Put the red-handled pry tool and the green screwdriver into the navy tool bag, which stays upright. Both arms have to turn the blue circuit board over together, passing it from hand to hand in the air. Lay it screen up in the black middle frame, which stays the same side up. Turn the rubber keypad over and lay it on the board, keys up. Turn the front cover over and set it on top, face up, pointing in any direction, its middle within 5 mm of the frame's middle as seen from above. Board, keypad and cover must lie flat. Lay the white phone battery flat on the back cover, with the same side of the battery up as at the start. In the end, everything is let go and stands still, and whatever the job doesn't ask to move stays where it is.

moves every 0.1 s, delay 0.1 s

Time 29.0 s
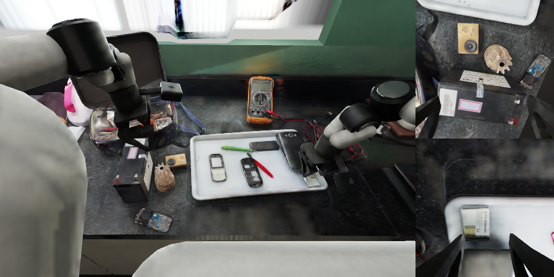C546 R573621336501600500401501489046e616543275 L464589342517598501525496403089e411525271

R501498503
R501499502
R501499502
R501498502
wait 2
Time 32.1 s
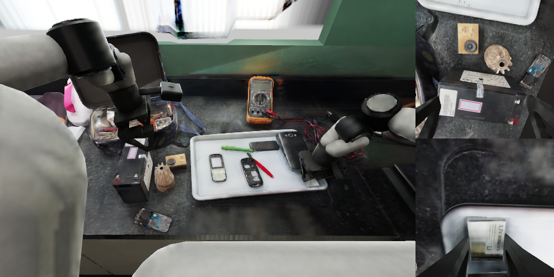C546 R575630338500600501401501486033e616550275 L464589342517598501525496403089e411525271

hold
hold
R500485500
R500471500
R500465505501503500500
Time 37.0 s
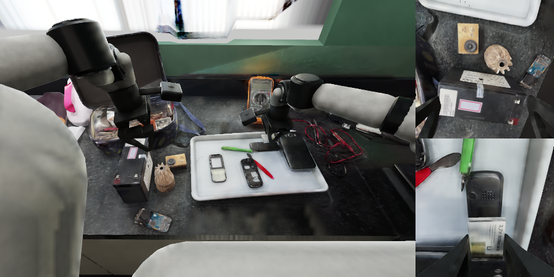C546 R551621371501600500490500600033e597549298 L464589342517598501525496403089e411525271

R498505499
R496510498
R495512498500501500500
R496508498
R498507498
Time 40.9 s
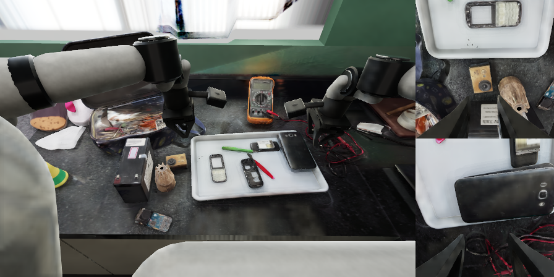C546 R578604353496600499508501600044e614528275 L488596352509600500505500400027e425531292

R526486482501504502500 L528510509500509505500
R525486484501504501500 L526510508500509505500
R528487483500504501500 L527510507500508505500
R527485483501504502500 L527512509500507505500
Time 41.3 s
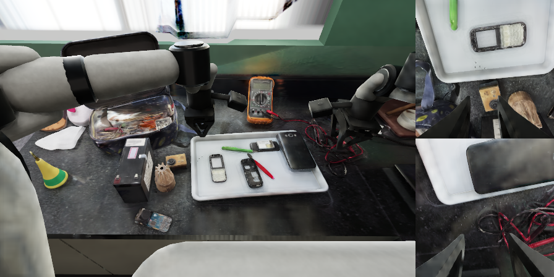C546 R587600346493600499513502599044e616520266 L499599356505600501496501400027e435534300

R526485485501504501500 L525512507500507504500
R514490492 L526514507500506504500
R502495498 L527517508500505504500
R496498499 L523516505500505503500
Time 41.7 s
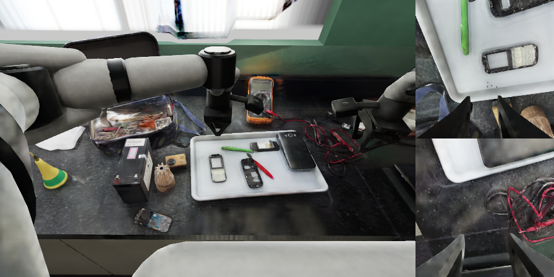C546 R595597342493600499517502598044e616515260 L510603361502600501490502401027e444537307

R496498500 L523517505499504503500
R496498500 L523521507499502503500
R496498500 L520520505499502503500
R497498500 L518519502500503502500
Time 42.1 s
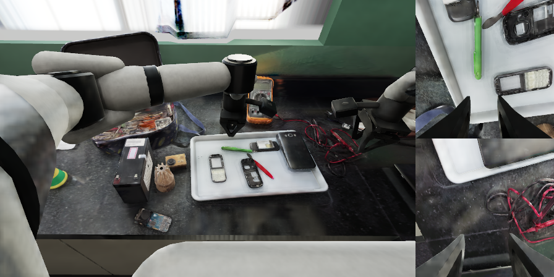C546 R594597342492600499517502599044e616515260 L520609364502600500488501401027e454541311

R498498500 L512519504501502503500
R499498500 L509519503500502503500
L507514502501502503500
L502512501501502503500
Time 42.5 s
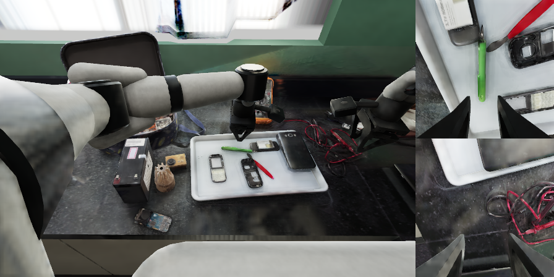C546 R594597342492600500517501599044e616515260 L526615365502600499488500401027e460545312

L498512501501502503500
L495513500501502503500
L495512499501502503500
L496511500501502503500
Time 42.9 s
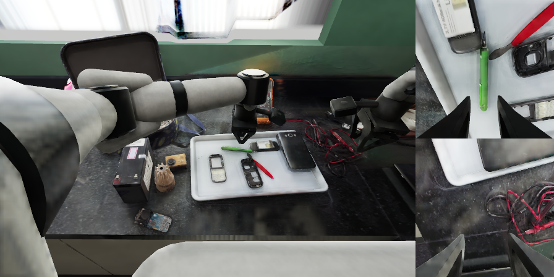C546 R594596342492600500517501599044e616515260 L526618366503600499488499401027e462547312

L496511500501502503500
L496511500501502503500
L495508500502502503500
L495505500502502503500
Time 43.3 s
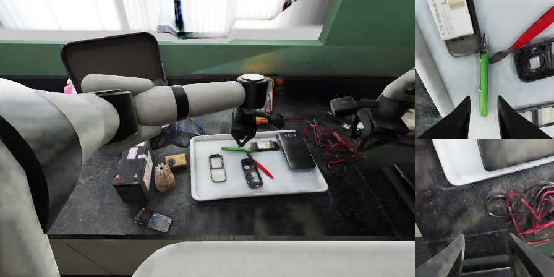C546 R594596342492600500517501599044e616515260 L526620366503600499488500401027e462549312

L495503499501502503500
L495503500501502503500
L495503500501502503500
L497501500
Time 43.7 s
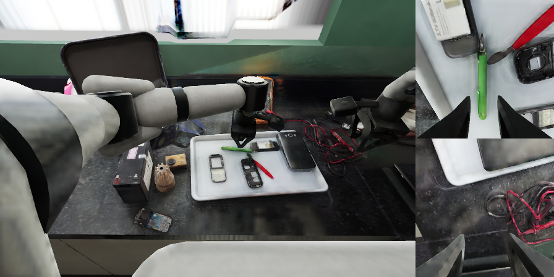C546 R594596342492600500517501599044e616515260 L526622365501600500486500401027e462549312

L498499501
hold
hold
hold
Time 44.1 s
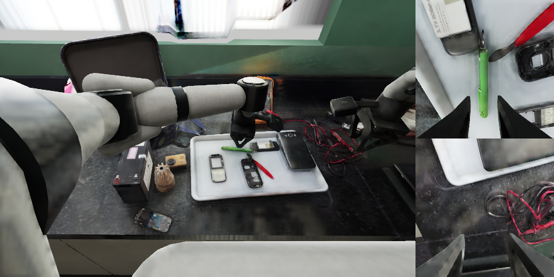C546 R594596342492600500517501599044e616515260 L525622366500600500486500401027e462548312

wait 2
L501505500
L502510500
L504512498500499500500
L505508497
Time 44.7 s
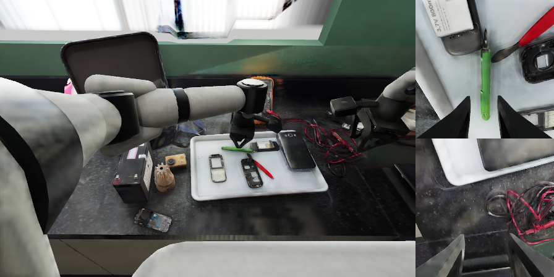C546 R594596342492600500517501599044e616515260 L525624366500600501486501401027e463549312

L503506498
L501505500
L500508500
L501506499
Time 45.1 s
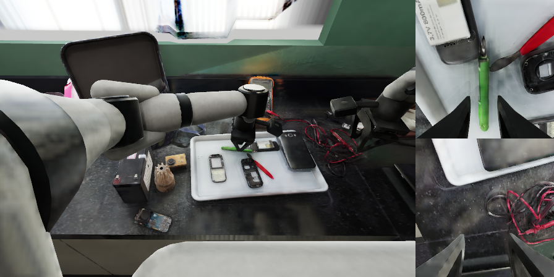C546 R594596342492600500517501599044e616515260 L526627366500600501487501401027e464551312

L501505499
L502505499
L501504499
L501502499
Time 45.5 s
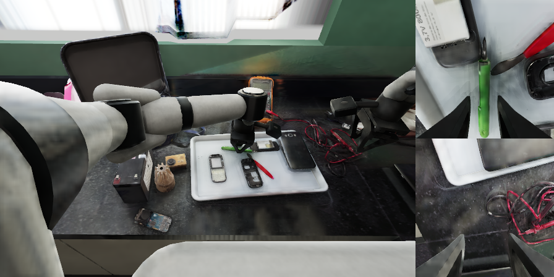C546 R594596342492600500517501599044e616515260 L526629366500600500487500401027e464552312

L502500500500500500495
L502499500500500500495
L502499499500500500492
L501499499500500500492
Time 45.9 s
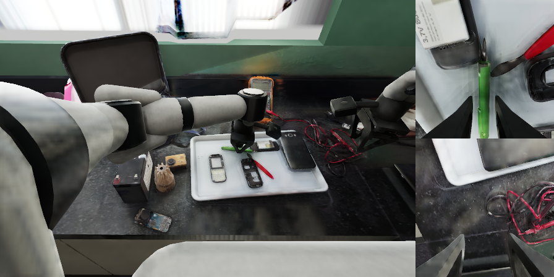C546 R594596342492600500517501599044e616515260 L526629366500600501487501401021e464552312

L501499499500500500492
L501499499500500500493
L501499499500500500494
L500500499499500500495
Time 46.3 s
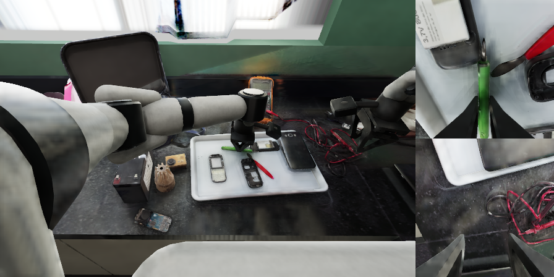C546 R594596342492600500517501599044e616515260 L526629366500600501487501401010e464553312

L500500500499500500495
L501499500500500500495
L500499500500500500495
L499499500500500500506
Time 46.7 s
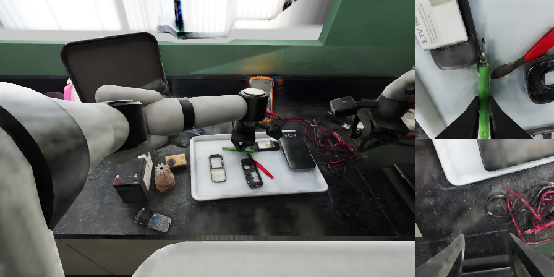C546 R594596342492600500517501599044e616515260 L526629366500600501487501401010e465553312

hold
hold
hold
L499484500
L499469500
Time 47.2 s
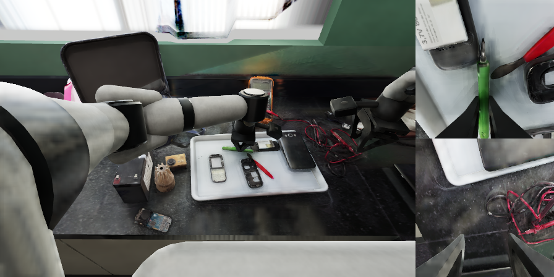C546 R594596342492600500517501599044e616515260 L526628365500600501487500401010e464551312

L490460503
L481459504501498500500
L468462504501496500500
L462463504501496500500
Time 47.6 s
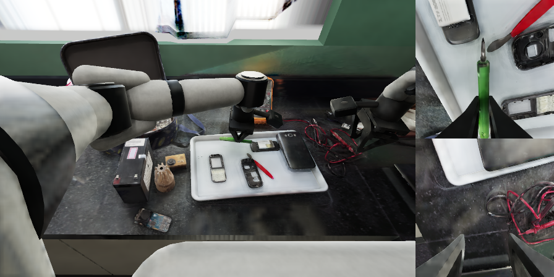C546 R594596342492600500517501599044e616515260 L520614366500600501487501401010e457543311

L459466504501495501500
L458468505501494501500
L461475503501494500500
L462481503502494500500
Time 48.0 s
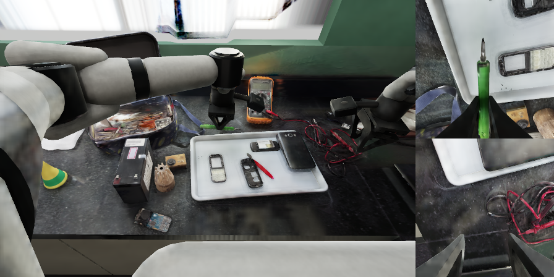C546 R594596342492600500517501599044e616515260 L505603367499600503493503400010e446536307

L470488502501495500500
L470492503502494500500
L467493503502493500500
L469495502502493500500
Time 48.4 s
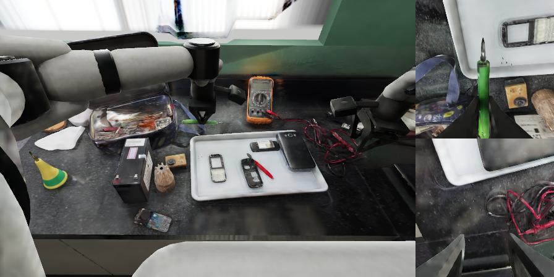C546 R594596342492600500517501599044e616515260 L493600368498600505500505400010e438533303

L467497503503492500500
L466499502503492500500
L466499502502492500500
L465499503502491500500
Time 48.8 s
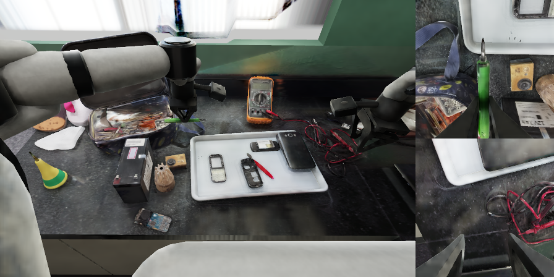C546 R594596342492600500517501599044e616515260 L479600369496600508511508401010e432532298

L465498502503491500500
L467499502502492500500
L466500501502492500500
L465499502503492500500
